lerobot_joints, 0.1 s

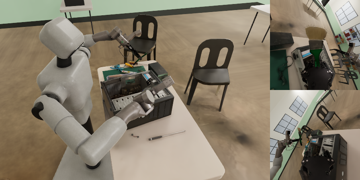R joints 83 36 -87 -95 131 26 -2, 458 116 305, 18 93 -33, 55 -37 -75, 47. L joints 67 55 -83 -118 -135 59 12, 349 415 303, 75 -43 -50, 2 -74 67, 25. Camera 440 -727 959, -9 76 -64, 99 11 -1
{"right_j1.pos": 83.4, "right_j2.pos": 36.1, "right_j3.pos": -86.9, "right_j4.pos": -95.3, "right_j5.pos": 130.9, "right_j6.pos": 26.0, "right_j7.pos": -2.2, "right_grip.pos": 67, "left_j1.pos": 67.2, "left_j2.pos": 54.9, "left_j3.pos": -83.4, "left_j4.pos": -117.6, "left_j5.pos": -135.2, "left_j6.pos": 59.2, "left_j7.pos": 11.5, "left_grip.pos": 36}

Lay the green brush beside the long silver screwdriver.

{"right_j1.pos": 79.5, "right_j2.pos": 33.8, "right_j3.pos": -85.3, "right_j4.pos": -97.4, "right_j5.pos": 130.5, "right_j6.pos": 18.6, "right_j7.pos": 1.6, "right_grip.pos": 68, "left_j1.pos": 67.2, "left_j2.pos": 58.2, "left_j3.pos": -82.7, "left_j4.pos": -115.6, "left_j5.pos": -134.3, "left_j6.pos": 57.5, "left_j7.pos": 2.2, "left_grip.pos": 0}
